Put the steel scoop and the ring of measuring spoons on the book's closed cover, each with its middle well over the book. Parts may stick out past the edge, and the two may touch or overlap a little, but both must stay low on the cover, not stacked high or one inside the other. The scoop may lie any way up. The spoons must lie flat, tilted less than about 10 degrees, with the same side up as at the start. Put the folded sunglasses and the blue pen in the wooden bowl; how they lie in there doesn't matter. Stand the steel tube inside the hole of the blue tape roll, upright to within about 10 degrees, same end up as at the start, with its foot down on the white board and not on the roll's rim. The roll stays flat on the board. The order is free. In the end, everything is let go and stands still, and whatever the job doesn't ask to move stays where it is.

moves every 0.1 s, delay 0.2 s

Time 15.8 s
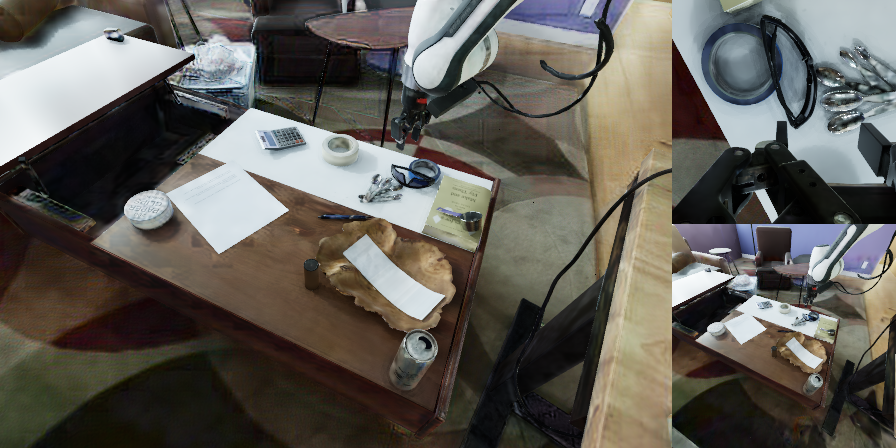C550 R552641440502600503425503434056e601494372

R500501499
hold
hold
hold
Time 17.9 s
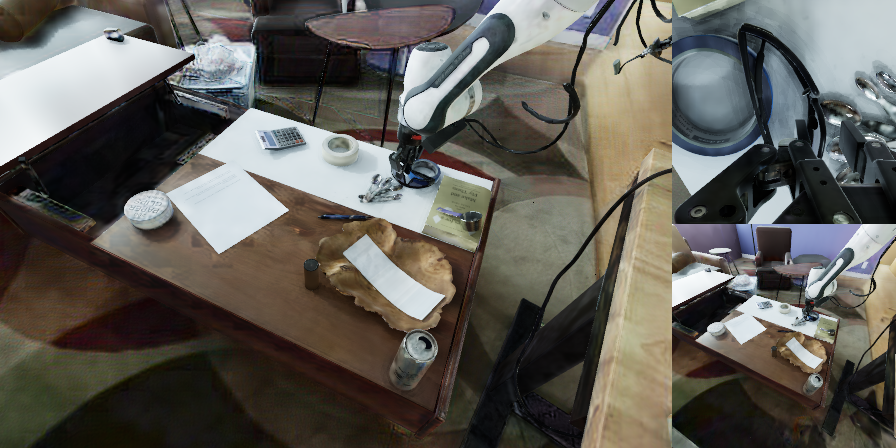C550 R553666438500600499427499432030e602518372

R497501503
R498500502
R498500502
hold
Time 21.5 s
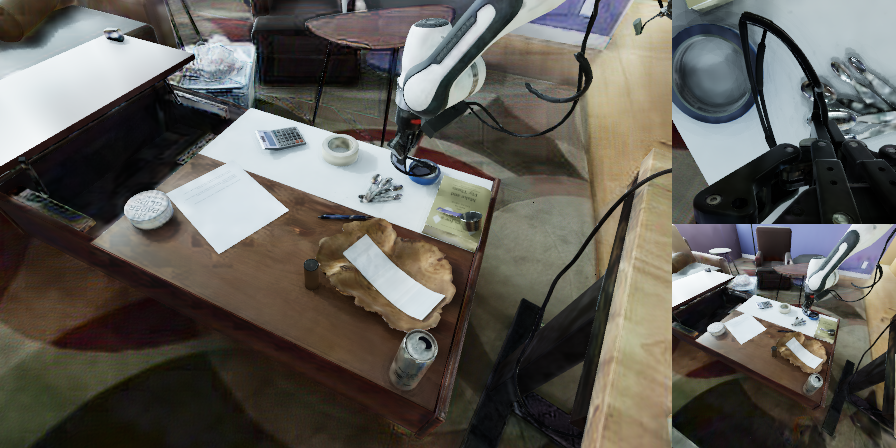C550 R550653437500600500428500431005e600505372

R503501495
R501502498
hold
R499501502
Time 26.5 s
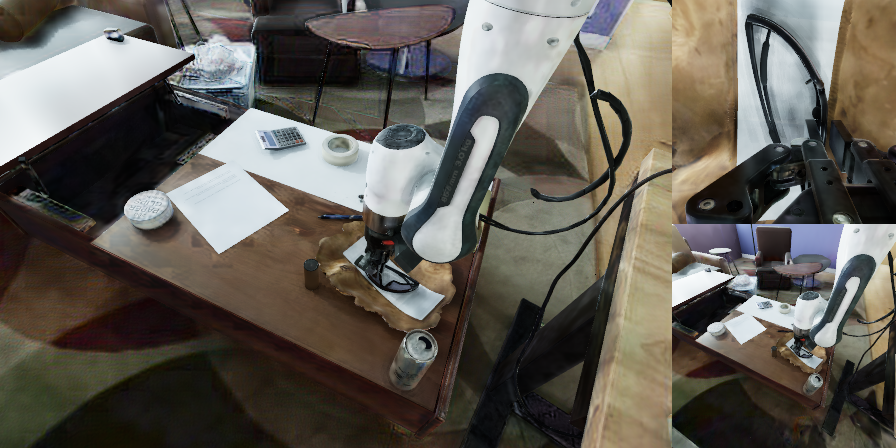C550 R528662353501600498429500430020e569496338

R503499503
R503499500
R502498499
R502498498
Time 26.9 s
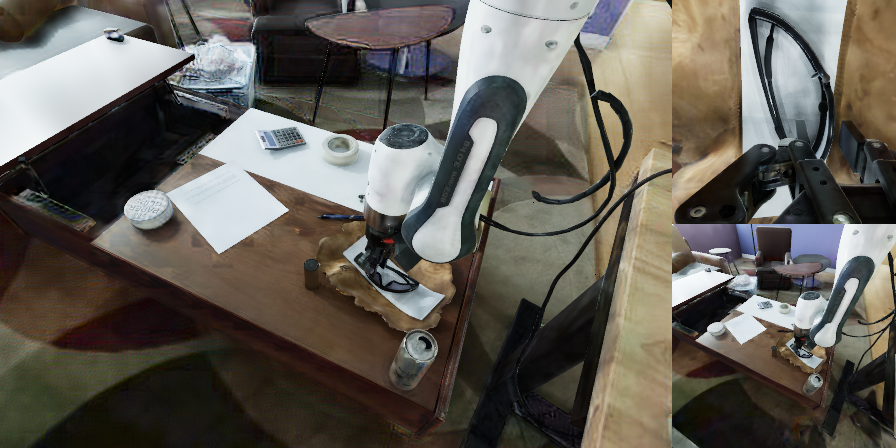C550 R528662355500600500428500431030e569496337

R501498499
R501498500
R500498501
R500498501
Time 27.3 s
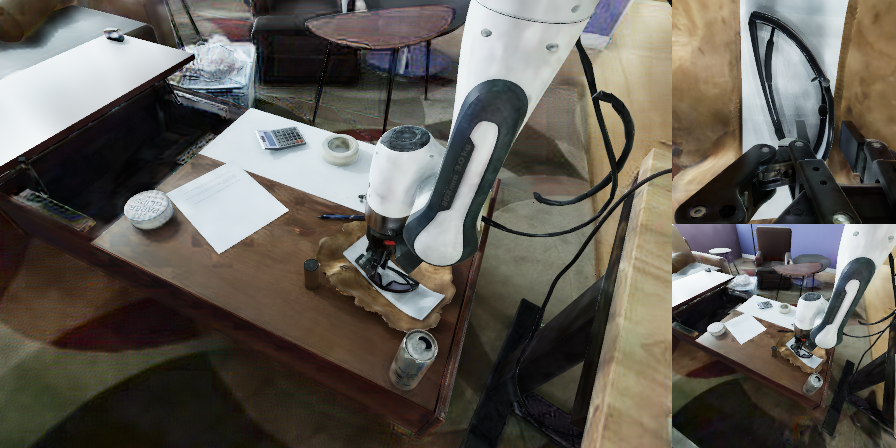C550 R528662355500600500428500431030e568496336

R500498500
R500498500
R500498500
R500498500
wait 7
R499488502
R497475505
R487467523500490500505
R479463540501480500505
R471472559501470500510
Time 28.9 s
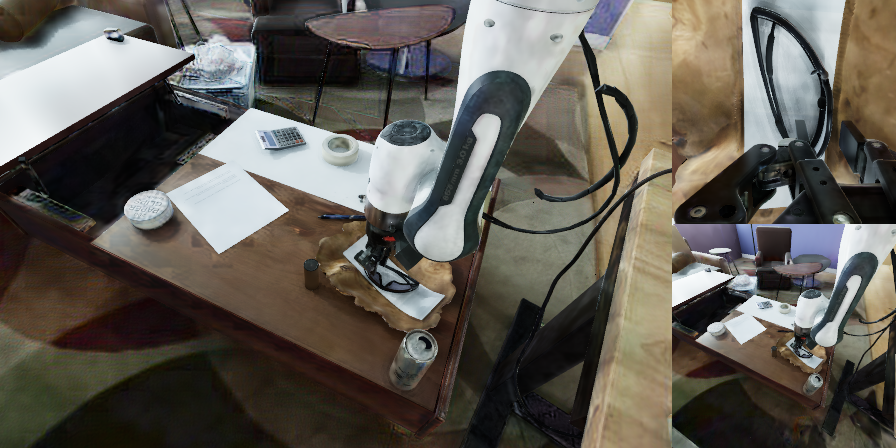C550 R527659356499600501428500431031e569494337

R465483572502465500506
R459494578502462501510
R455502579502461501506
R454508574501462502511
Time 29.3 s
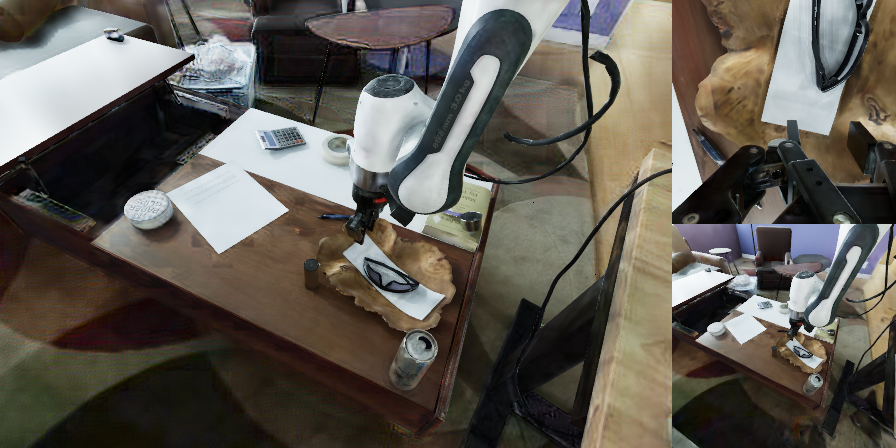C550 R519648372499600503449502414041e573489344

R454513570501464502506
R460516557501471502507
R466518548502476502500
R476518530502485502500
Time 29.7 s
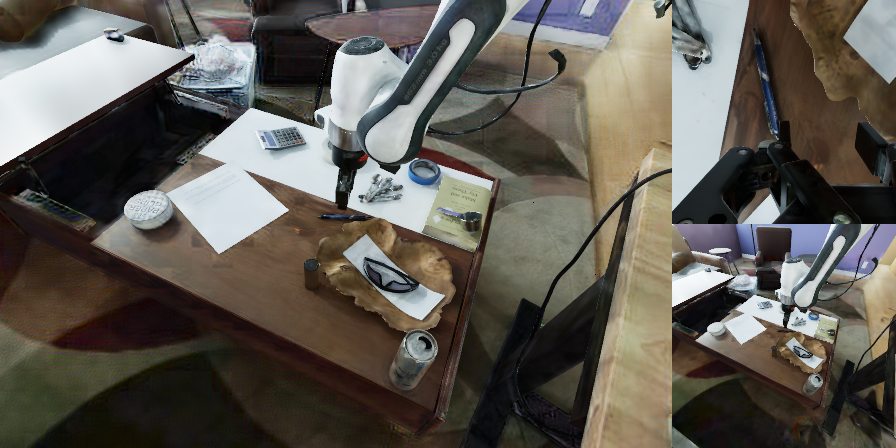C550 R509645393497600503484503401053e579495354

R483517517501491501500
R489515509501495501500
R492512506500496500500
R495510506500497500500
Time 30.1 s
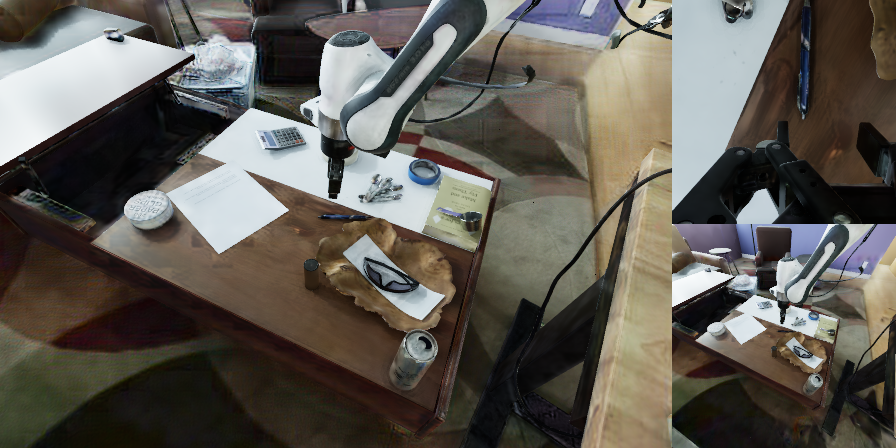C550 R503647401495600504497504400055e581503356

R496509506
R496507507
R496504507
R496501505
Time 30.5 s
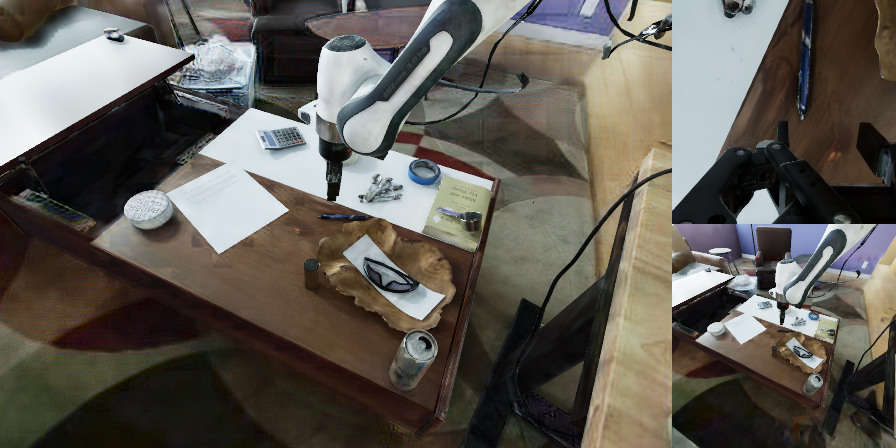C550 R502649401495600503500503400055e581506356

R497498503
R498497500
R499498499
R501499498
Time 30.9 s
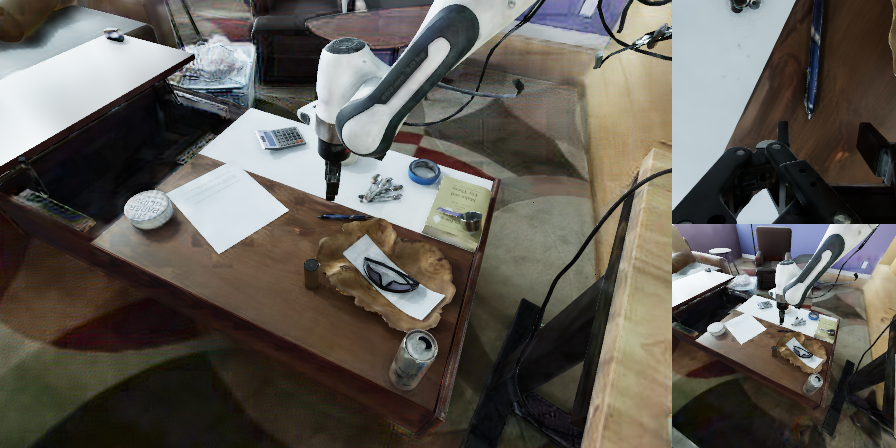C550 R501650403494600503500503400055e582509357

R502499498
R502499499
R502499499
R502499499
R502499499
R502499499
R502499499
R502499499
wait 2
R500498500
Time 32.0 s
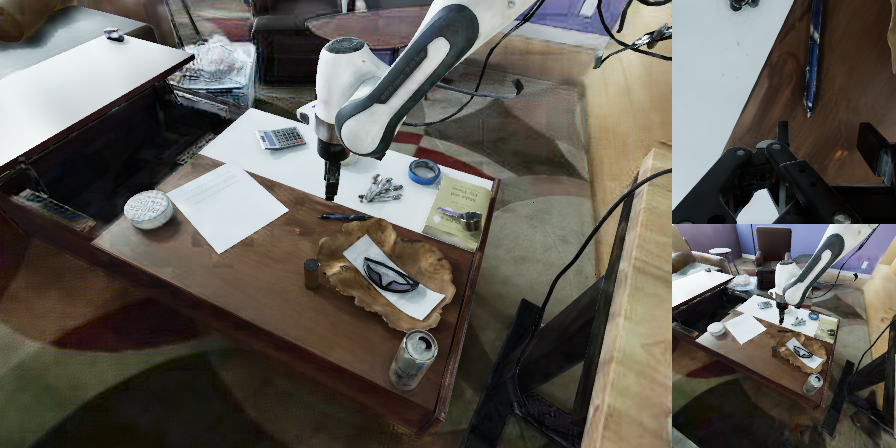C550 R501650403494600503500503400055e582509357

R500498500
R500498500
R501511501501500500486
R503525502501500500486
R503543502501501500480
R501559503501501501489
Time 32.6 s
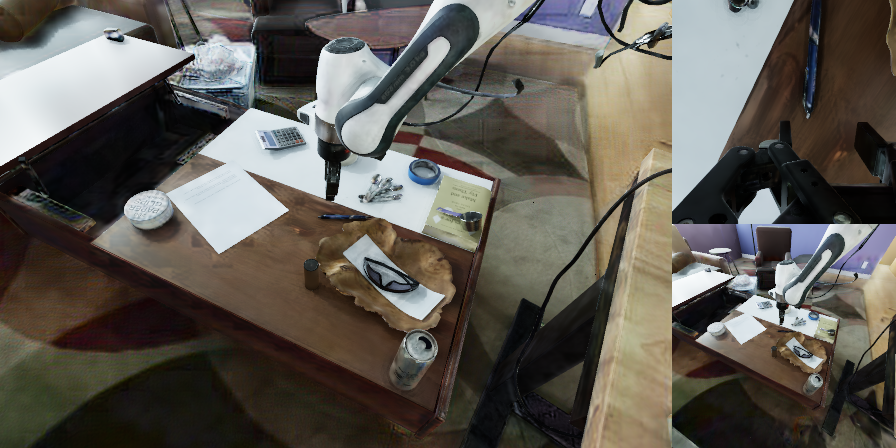C550 R502650403495600503501503400047e582510357

R496560504501501502491
R493556505
R491544506
R489533506
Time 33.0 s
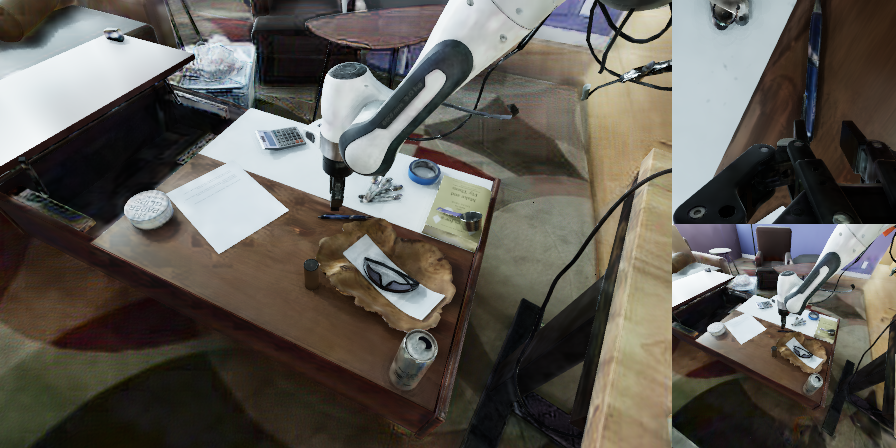C550 R505662402496600503500503400031e582519355

R489521506
R490514505
R492509504
R493507503
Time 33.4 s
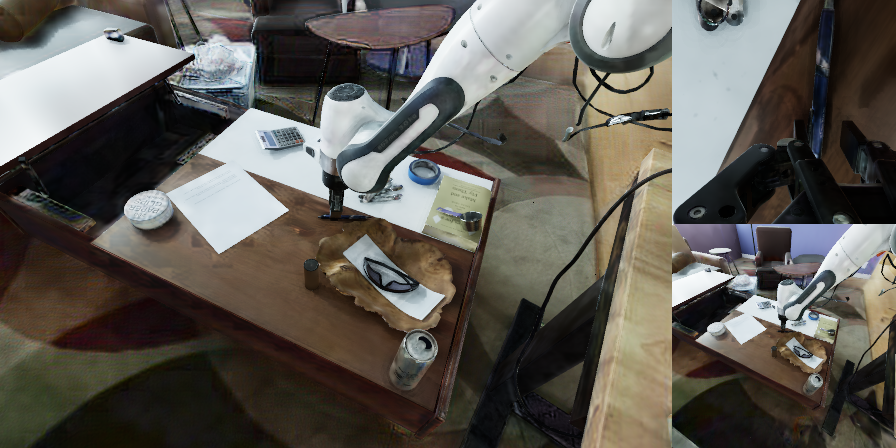C550 R504670403496600504501504400031e584531352

R495507501
R495507500
R495506501
R493501505
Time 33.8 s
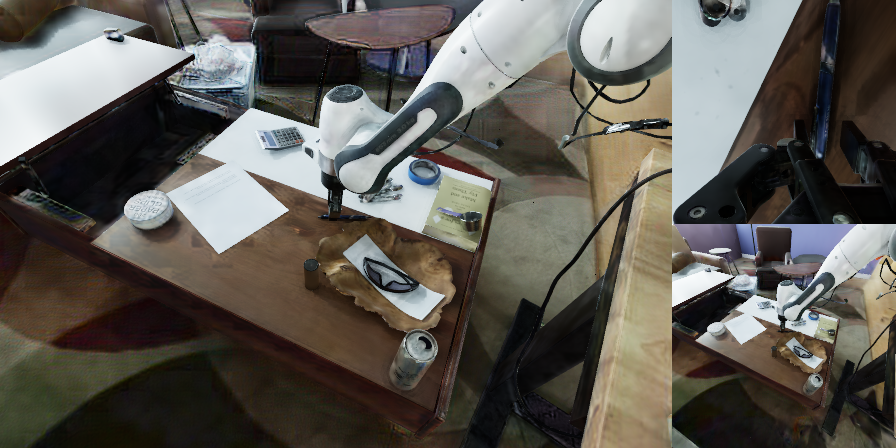C550 R504671403496600504500504400031e584534351

R492496508
R494495508
R498498504
hold
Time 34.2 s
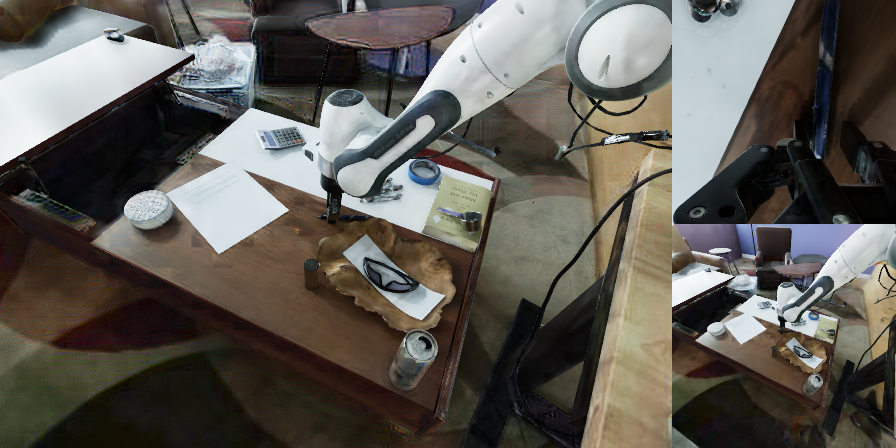C550 R502672403494600504500504400031e585537349

R503503497
R504504496
R503503497
hold
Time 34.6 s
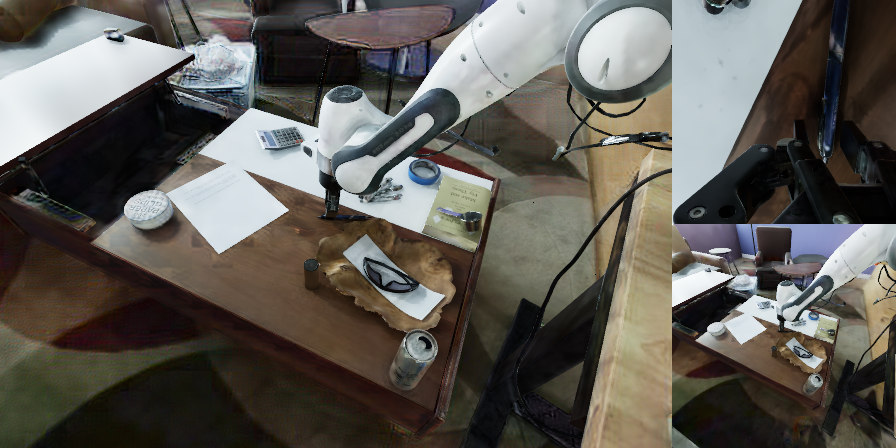C550 R502672404494600504499504400031e585537349

R499497501
R497495502
R497495502
R497495502
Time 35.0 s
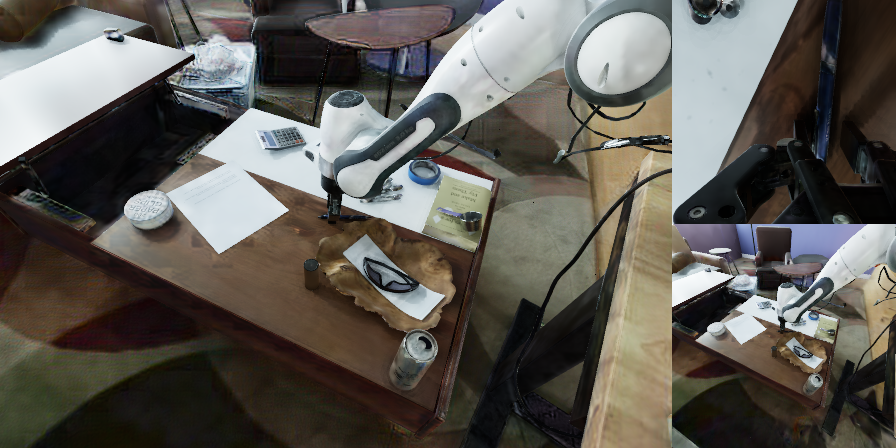C550 R503674403494600503499503400031e585538349

R497495502
R498495502
R498496502
R500498500
hold
R502501499
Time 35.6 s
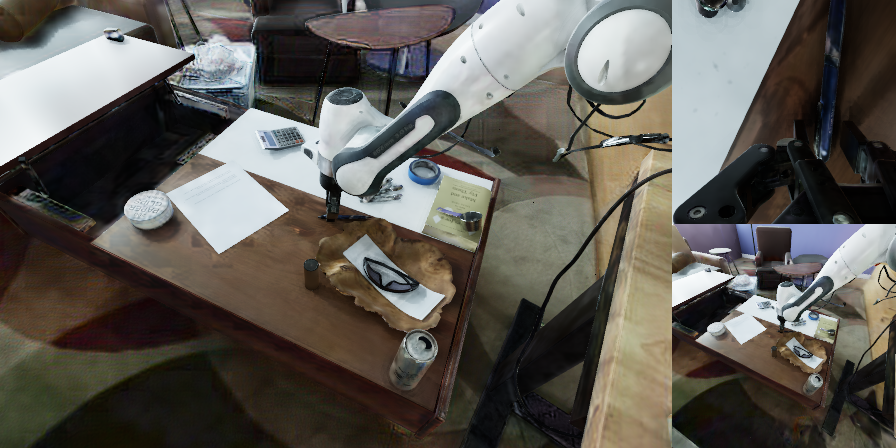C550 R502672404494600504499504400031e585538349

R502501499
hold
hold
hold
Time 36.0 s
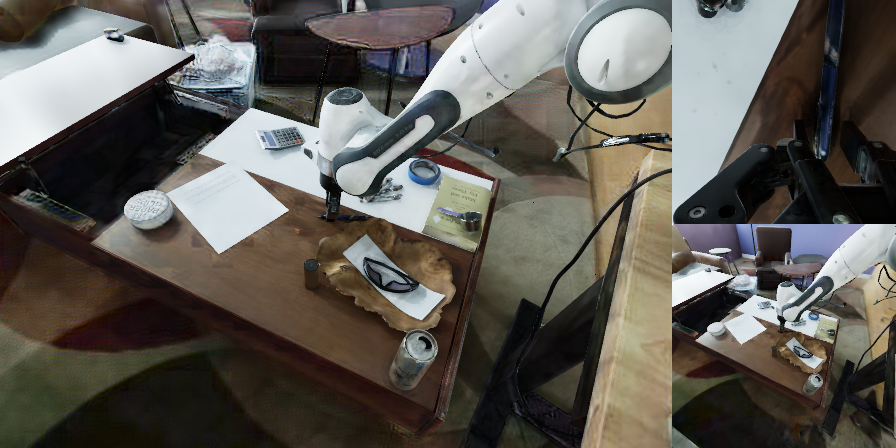C550 R502672403494600504500504400031e585537349

hold
hold
hold
hold
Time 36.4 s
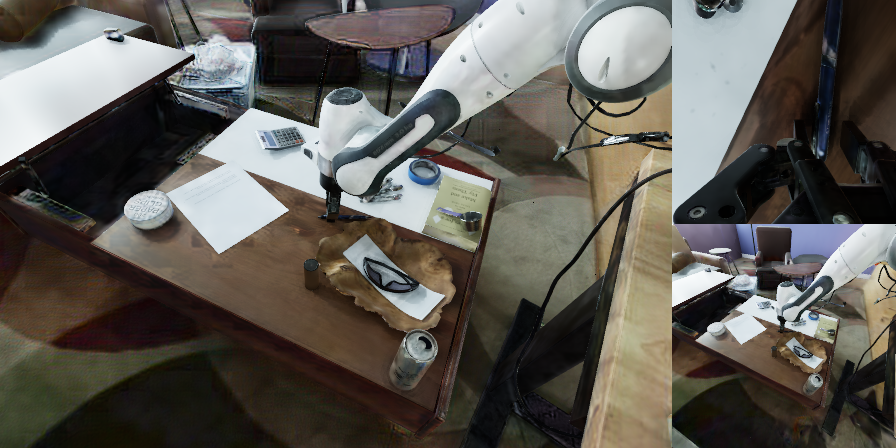C550 R502672403494600504500504400031e585537349

R501500501501500500468
R501500501500500500468
R500500501500500500472
R500500501500500500481
R500500500500500500490
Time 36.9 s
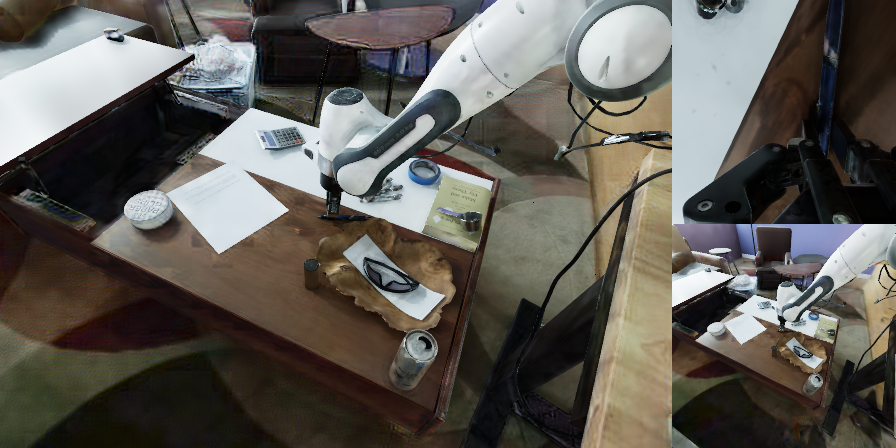C550 R502672403494600504500504400014e585537349

R499500500500500500493
R499500500500500500493
R499500500500500500493
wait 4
R499494500
R500488500
R501477498
R503467496
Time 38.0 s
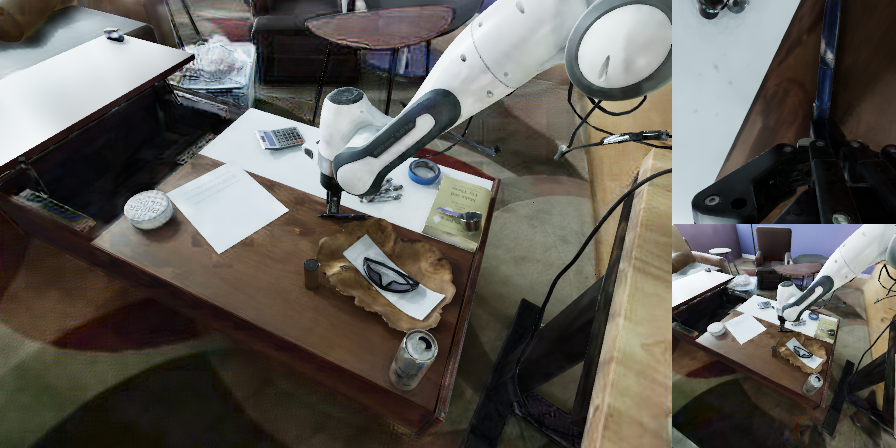C550 R502672404494600504500504400007e585536350

R510461491
R516457486
R518468486
R518479488
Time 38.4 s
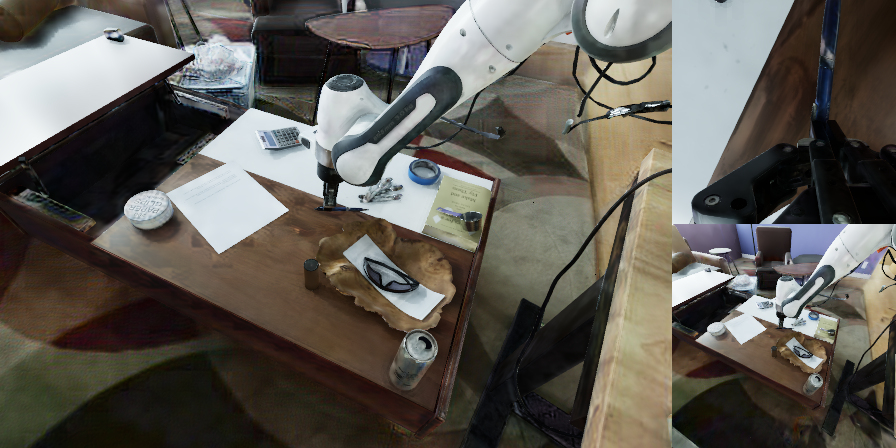C550 R500664403492600504500504400007e583527353

R516489491
R512496494
R509498496
R506500497
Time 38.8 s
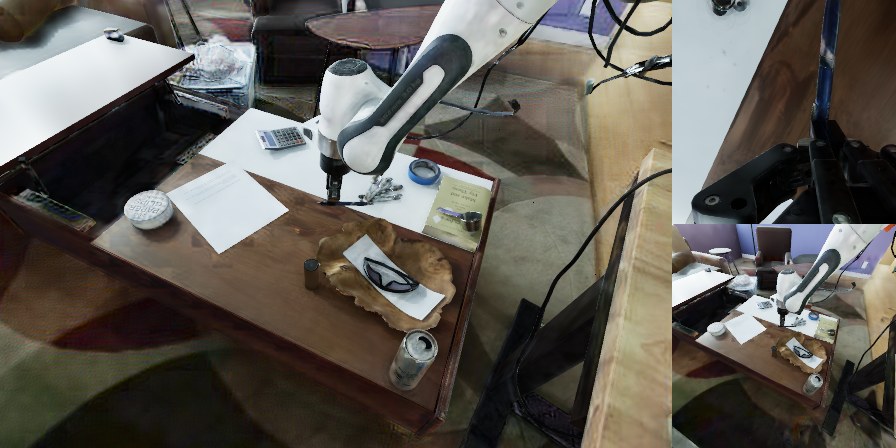C550 R503658401493600503500503400007e581515355

R503500498
hold
hold
hold
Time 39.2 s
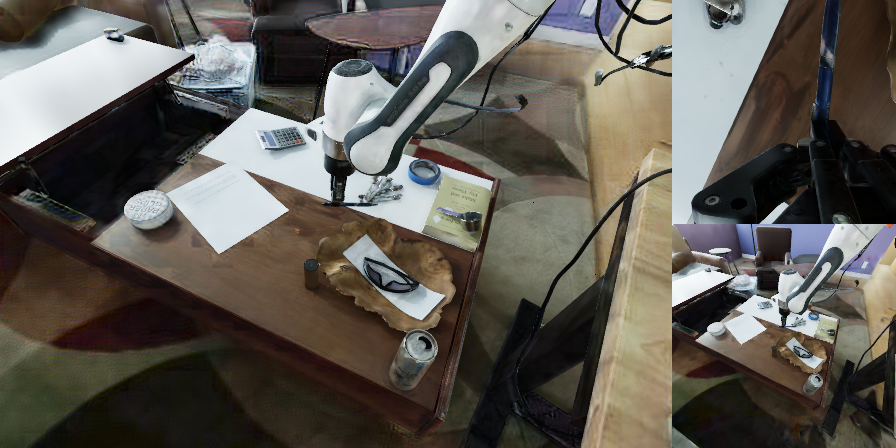C550 R505657400494600504500504400007e581513356

hold
hold
hold
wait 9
R500502499
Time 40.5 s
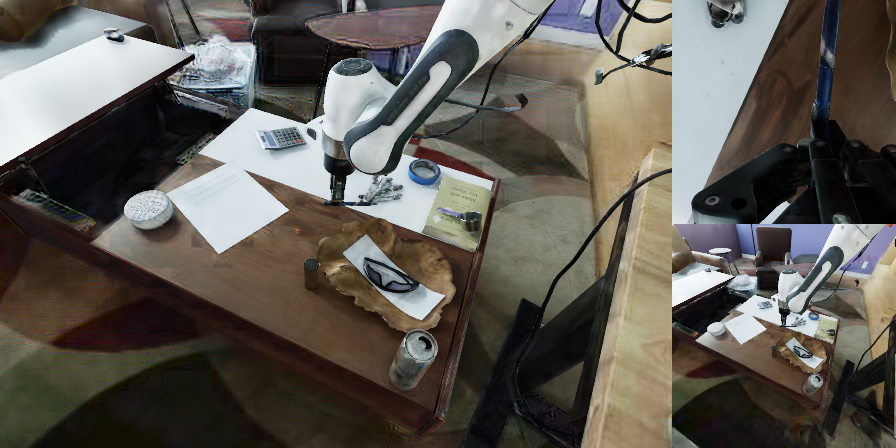C550 R505657400494600504500504400007e581512356

R500502499
R500502499
hold
hold
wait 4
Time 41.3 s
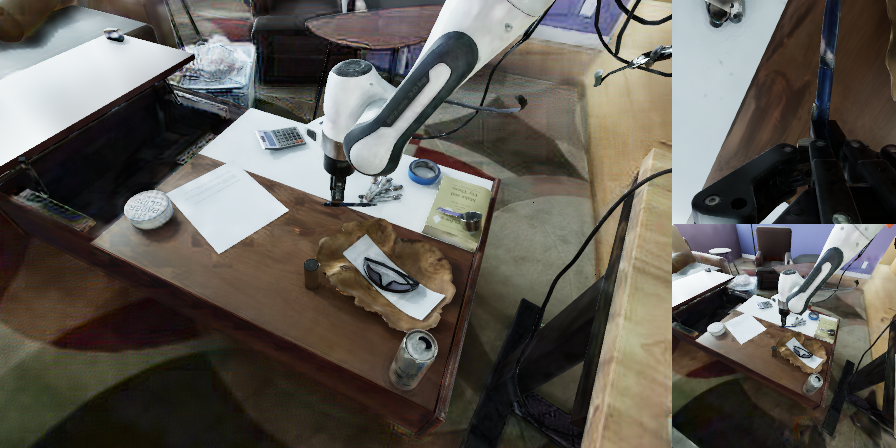C550 R504658400494600504500504400007e581513356

R503491493500504499493
R505482485500509499493
R512475465500516499493
R519470448500521499493
R528473431500525499493
R536477421499528499493
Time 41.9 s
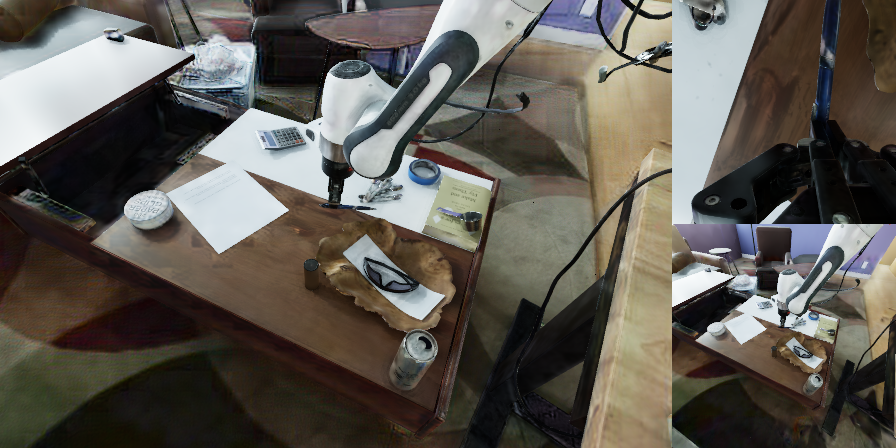C550 R503656396494600505490504401007e579509353

R542481417499529498493
R545482417499530498493
R544490425500529498493
R541498434500527499493
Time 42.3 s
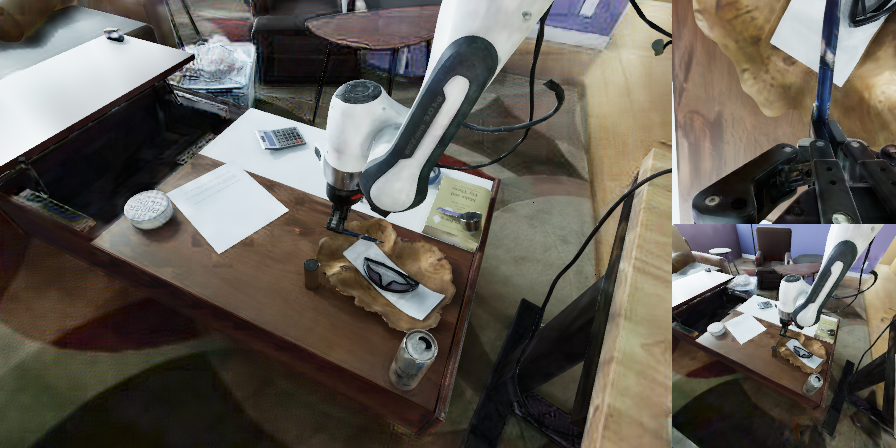C550 R508654373495600506465504406007e572499343

R532511458501519499493
R525523479501512500493
R517524497501507500493
R511524506500504501493
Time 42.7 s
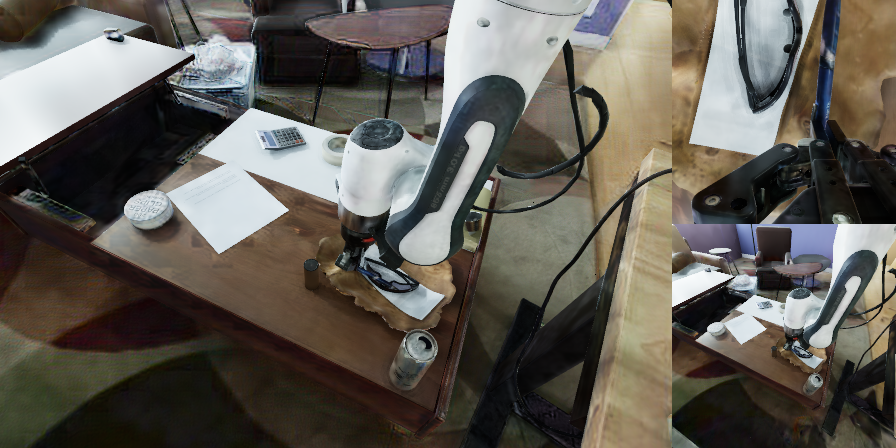C550 R516657352498600506445504416007e566495330

R506520508500503501493
R502516507
R502513506
R503513505
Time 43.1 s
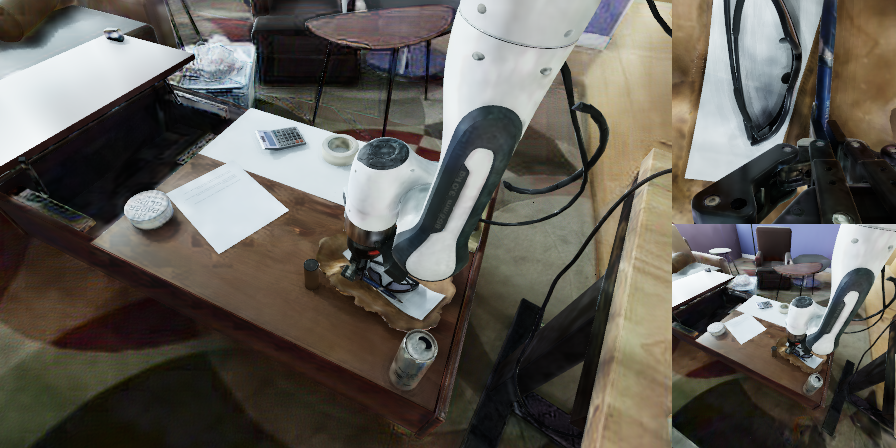C550 R518663352499600507443505418007e565499328

R503512504500502501519
R503512504500502501519
R504512504500502501518
R504508504500502501509
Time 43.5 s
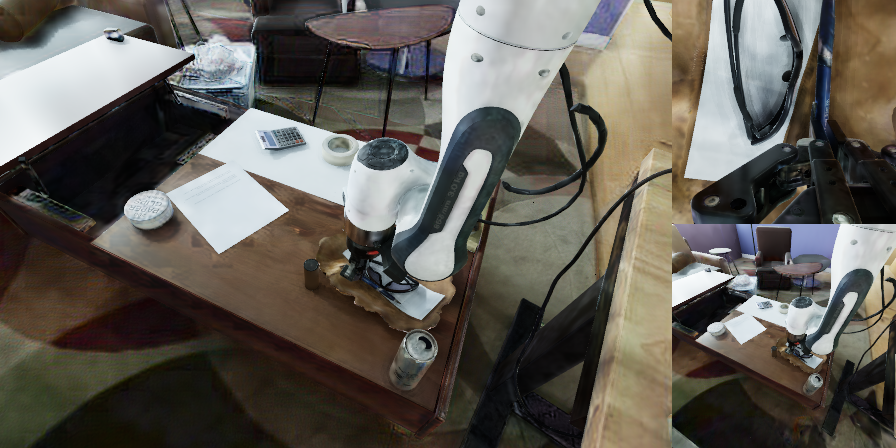C550 R518663352499600507443505418012e565500329

R502503504
R501498503
R501497502
R501497501
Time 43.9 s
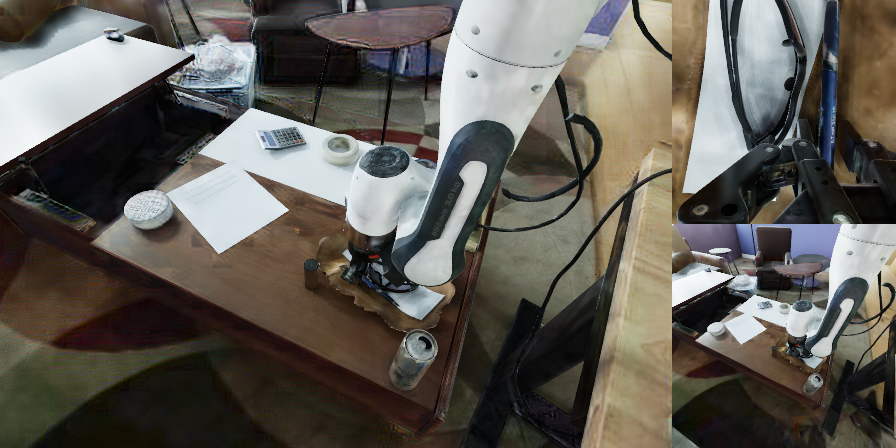C550 R519667353498600507442504419026e565503329

R501498500
R501498499
R501498498
R501498498
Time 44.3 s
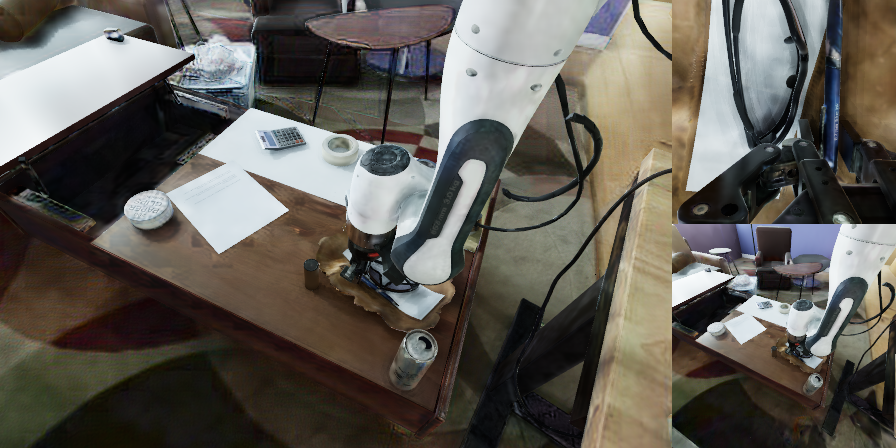C550 R519666353498600507441504419026e565503329

R501498498
R501498498
R501498498
R501498498
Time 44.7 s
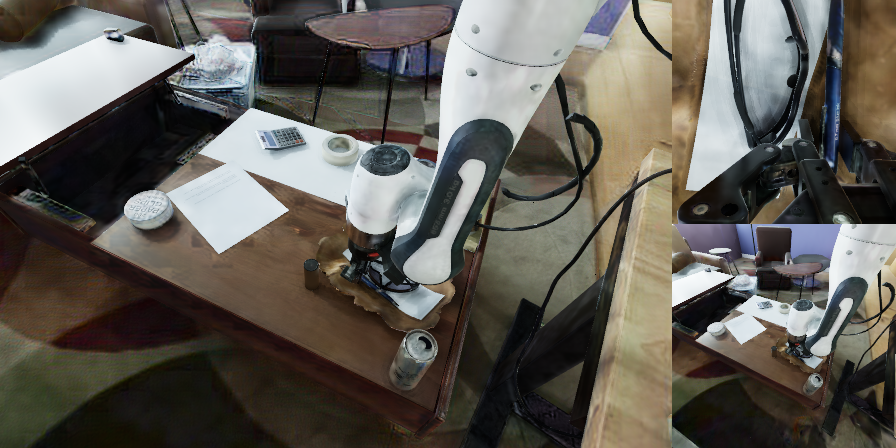C550 R519666353498600507442504419026e565503329

R501498498
R501498498
R501498498
R501498499
R501498499
R500498500
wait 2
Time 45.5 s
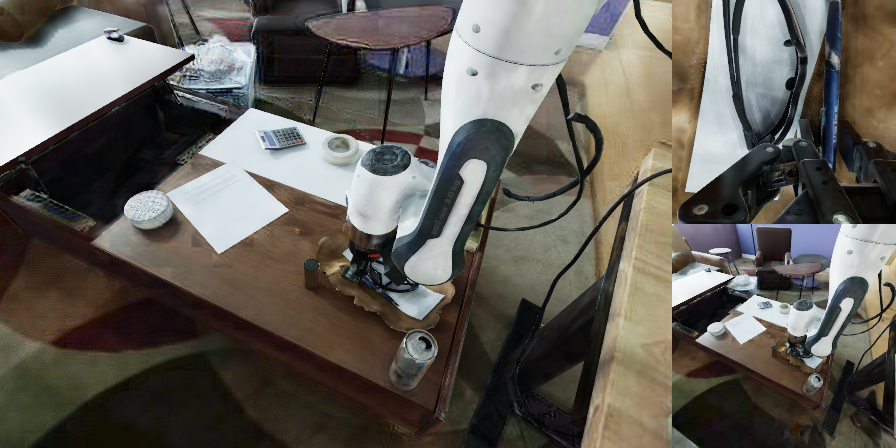C550 R519666353498600507442504419026e565503329

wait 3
R499488500
R497475500
R491463500500494499505
R486454499499488499500
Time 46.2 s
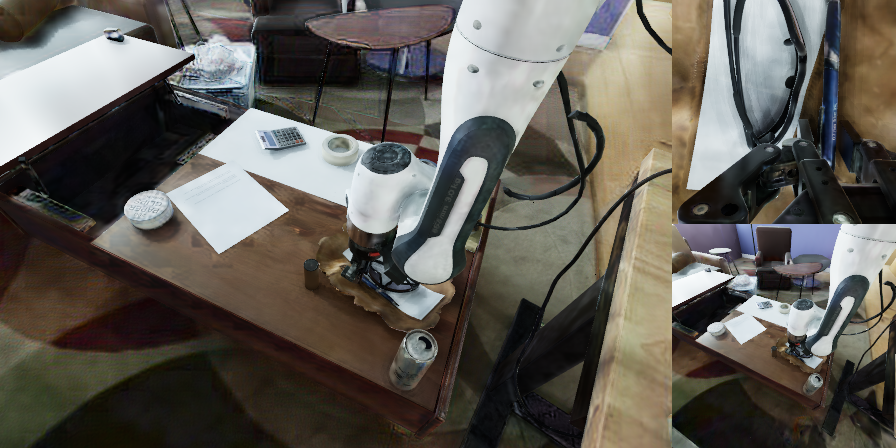C550 R519665353497600507442504419026e565501329

R480455498499475497513
R477458498498465495509
R472464500498458495516
R468468503497456495509
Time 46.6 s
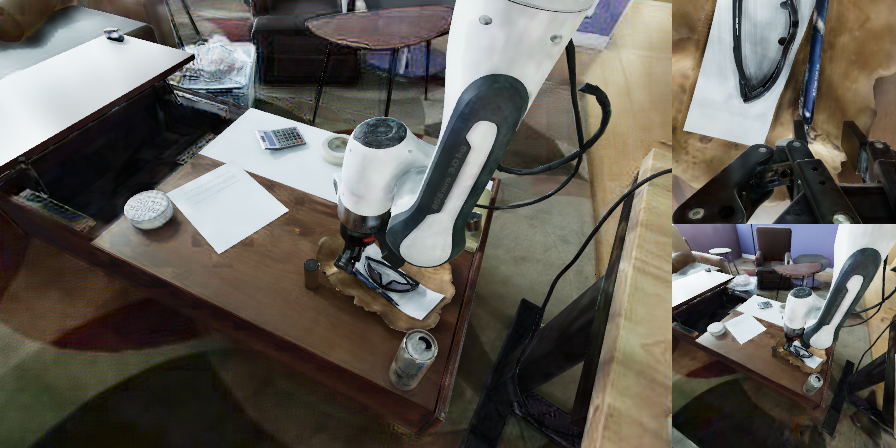C550 R512653352496600506455504411036e566492330

R463472506498455496517
R460474507498454496510
R462479508499458496515
R465482508499462497506
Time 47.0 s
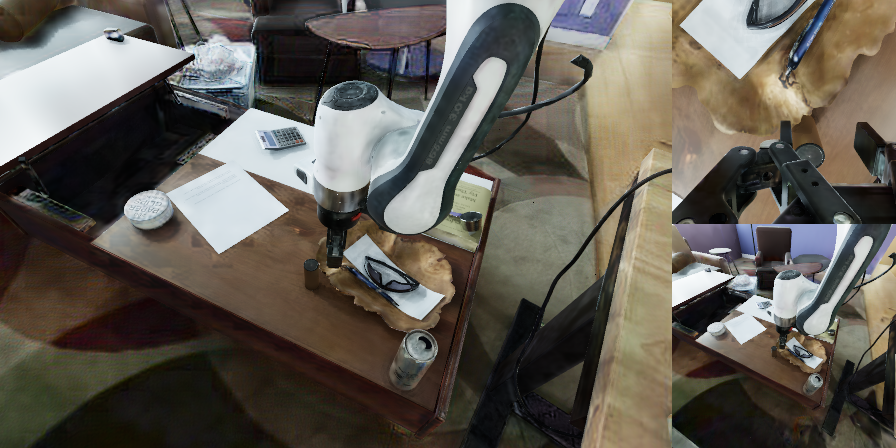C550 R503642351497600501499501400055e569485335

R476491508500475497505
R486498509501486498500
R494505509502494498500
R498508508502497498500
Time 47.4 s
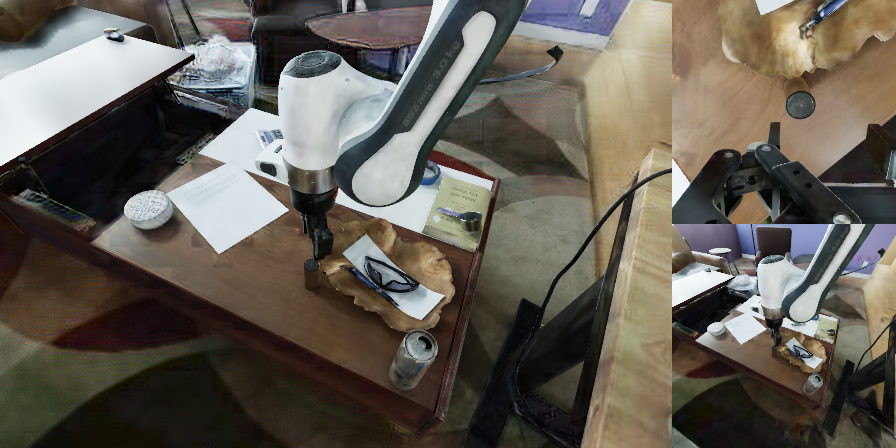C550 R493635350499600499533499406065e571485339

R498508508
R497508508
R496507507
R497505505
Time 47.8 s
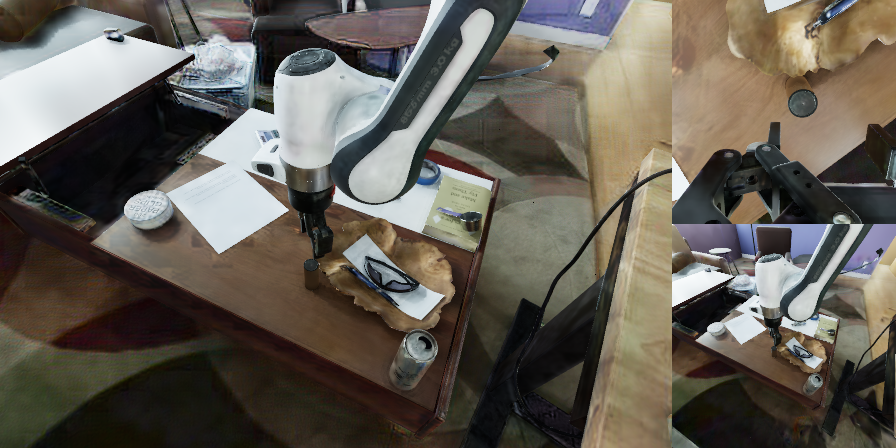C550 R493635351500600499537499407065e571485339

R498503503
R499501501
hold
R500499499
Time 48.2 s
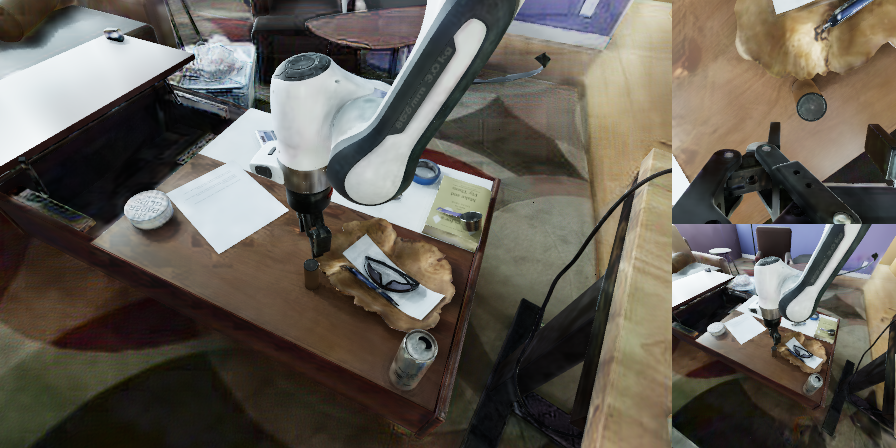C550 R493637353500600500538500408065e571487339

R500498498
R501499499
hold
hold
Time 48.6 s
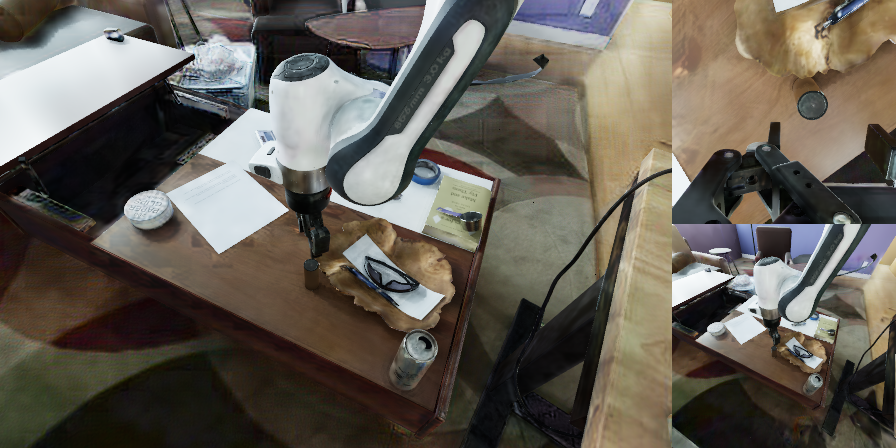C550 R492637353500600500537500407065e571488340

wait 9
R501513500
R501526499
R500546499
R496561500
R492562501
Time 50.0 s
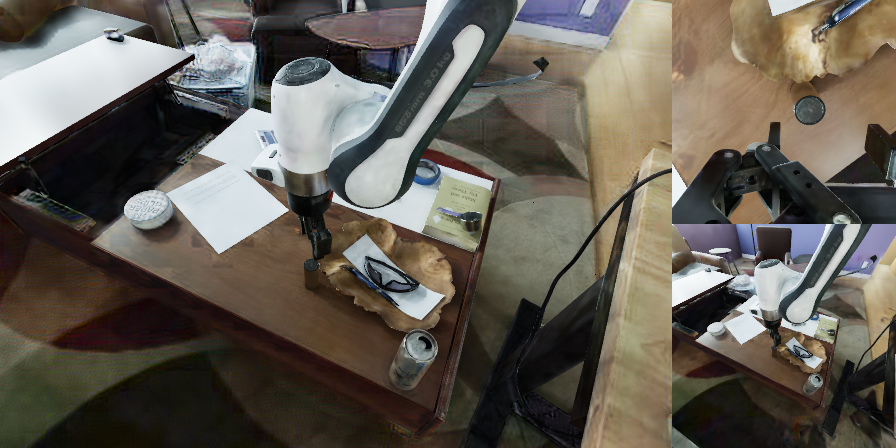C550 R494639352502600500537499407065e571490340

R488556501501499503500
R485543502501499504500
R483532504501499505500
R484521505501499504500
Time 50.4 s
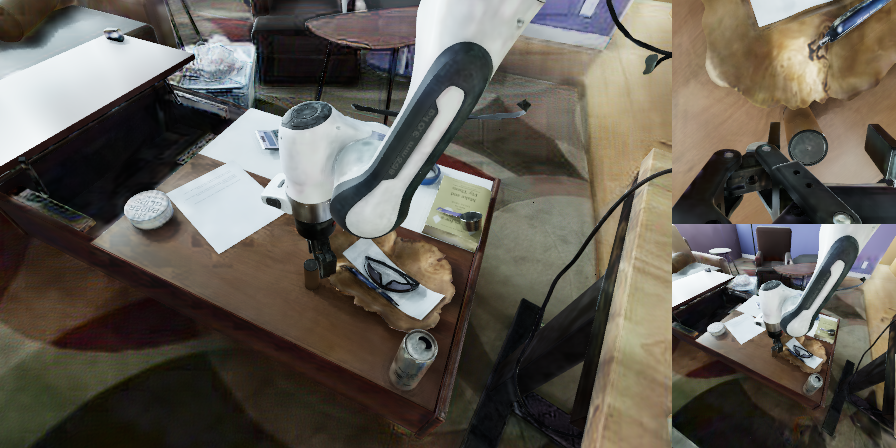C550 R496654351504600499536497407065e569501339

R485513504501498504500
R487509503501498504500
R488506502501498503500
R489506501501498503500
